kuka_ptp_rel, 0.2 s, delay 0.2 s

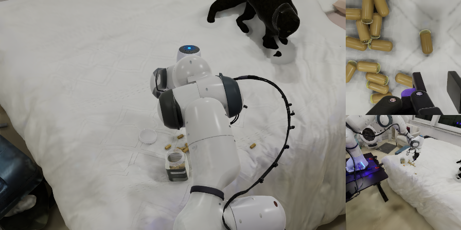R joints -11 59 -10 -76 12 134 62, 694 -236 69, 0 0 -100, 100 5 0, 27. Camera -607 420 1454, 67 -31 -68, -42 -91 0

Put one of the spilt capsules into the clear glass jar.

PTP_REL {A1 0.36, A2 0.91, A3 0.55, A4 0.03, A5 -0.50, A6 0.93, A7 -3.01}
GRIP(27.4)
